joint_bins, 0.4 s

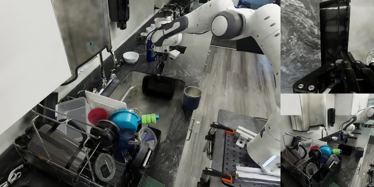R joints -42 59 7 -69 4 118 -42, 581 -395 12, -3 25 -97, 1 97 25, 4. Camera 308 590 705, 29 -71 -63, -92 -38 0

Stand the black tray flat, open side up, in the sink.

130 127 125 126 131 130 126 0
